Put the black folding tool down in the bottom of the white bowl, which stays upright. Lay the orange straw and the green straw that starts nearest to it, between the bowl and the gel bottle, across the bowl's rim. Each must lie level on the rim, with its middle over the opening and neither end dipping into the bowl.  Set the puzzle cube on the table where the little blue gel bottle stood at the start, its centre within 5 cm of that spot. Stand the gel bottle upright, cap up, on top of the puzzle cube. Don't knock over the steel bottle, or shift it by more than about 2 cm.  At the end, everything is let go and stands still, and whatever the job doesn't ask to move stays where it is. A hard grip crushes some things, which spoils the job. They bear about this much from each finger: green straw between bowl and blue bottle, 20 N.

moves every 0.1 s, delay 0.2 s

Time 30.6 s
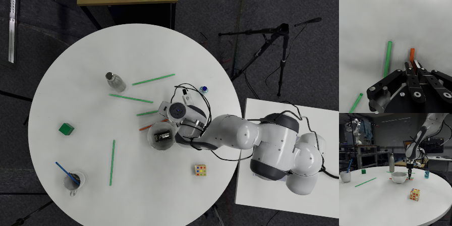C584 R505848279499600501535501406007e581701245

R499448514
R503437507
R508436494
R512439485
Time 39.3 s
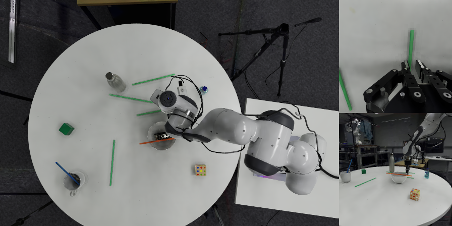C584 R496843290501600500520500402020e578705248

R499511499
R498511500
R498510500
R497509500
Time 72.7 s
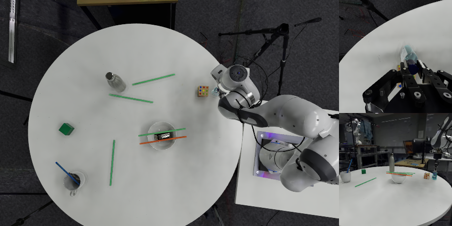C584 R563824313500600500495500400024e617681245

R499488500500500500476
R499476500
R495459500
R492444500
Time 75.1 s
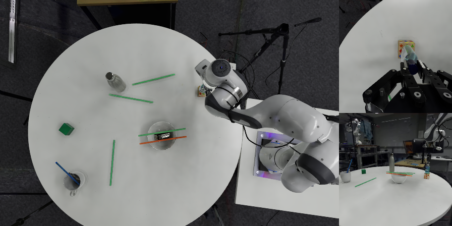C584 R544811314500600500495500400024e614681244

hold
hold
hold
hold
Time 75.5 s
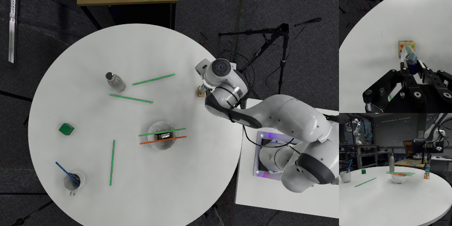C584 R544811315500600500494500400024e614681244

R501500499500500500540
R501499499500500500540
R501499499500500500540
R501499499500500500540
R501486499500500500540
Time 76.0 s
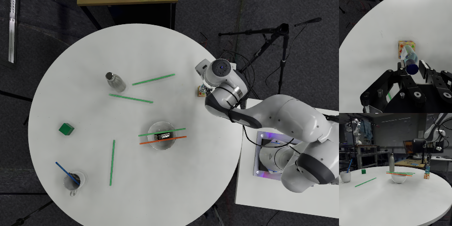C584 R544811314500600500494500400040e614681244

R501474499500500500534
R501457499500500500524
R502445498499500499515
R503447498499500499505
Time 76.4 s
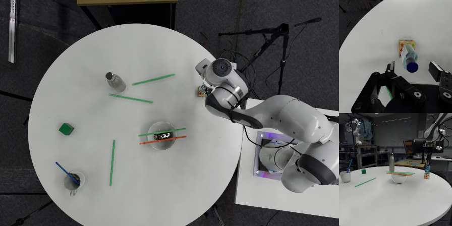C584 R544807315499600501494501400083e616680242

R504455499
R505472499
R505486499499500497500
R505494500499500496500
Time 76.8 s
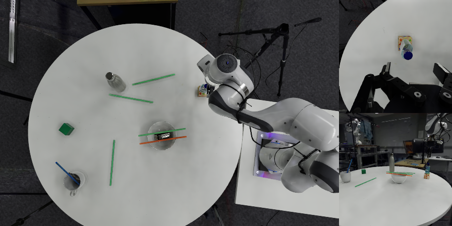C584 R543794314497600501494500400088e622678238

R504498500499500496500
R504498501500500496500
R503498501500500496500
R503498502500500497500
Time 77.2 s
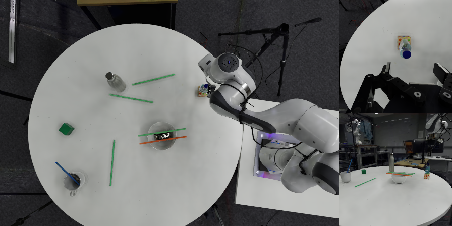C584 R544793314497600500494500400088e623678237

R501498502
R501499503
R500501502
R500502502
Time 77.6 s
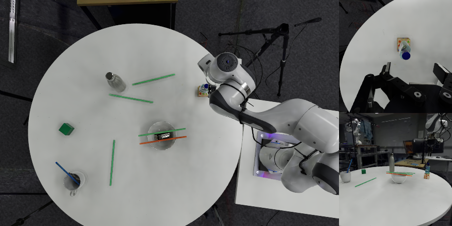C584 R544791314500600500494500400088e623678238

R500502501
hold
hold
hold
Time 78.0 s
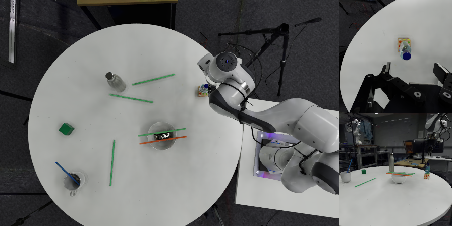C584 R544792314500600500494500400088e623678238

hold
hold
hold
hold
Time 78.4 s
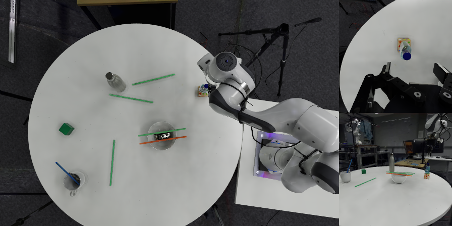C584 R544792314500600500494500400088e622678238

hold
hold
hold
hold
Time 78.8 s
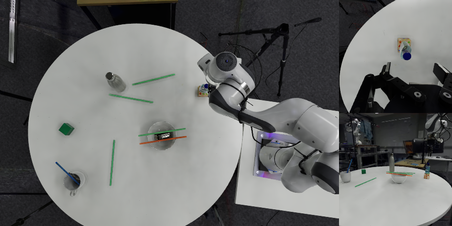C584 R544792314500600500494500400088e622678238

hold
hold
hold
hold
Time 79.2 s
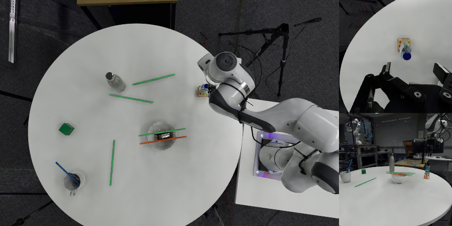C584 R544792314500600500494500400088e622678238

done
